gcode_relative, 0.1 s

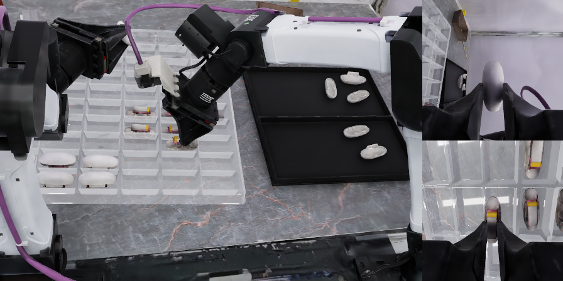R 265 75 59, -7 51 -86, 99 -5 -11, 13. L 392 187 181, 87 -50 -2, 2 0 100, 22. Camera -266 190 713, 61 -20 -77, -12 -98 16

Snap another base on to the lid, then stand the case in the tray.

T1 G91 G1 X0.3 Y0.0 Z13.4 A2.6 B2.3 C-2.5 S0.0
T2 G91 G1 X0.0 Y0.0 Z0.0 A0.0 B0.0 C0.0 S0.0
